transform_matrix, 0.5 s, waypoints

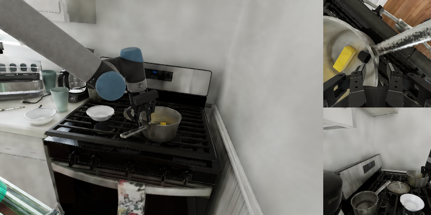R 404 -445 127, 14 -18 -97, -61 76 -23, 40. Camera -242 -554 498, 91 5 -42, 11 -99 11
matrix: -0.777 -0.613 0.141 0.404 -0.629 0.756 -0.182 -0.445 0.005 -0.231 -0.973 0.127; gripper: 0.040

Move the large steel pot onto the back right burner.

matrix: -0.776 -0.614 0.140 0.406 -0.630 0.755 -0.180 -0.445 0.005 -0.228 -0.974 0.119
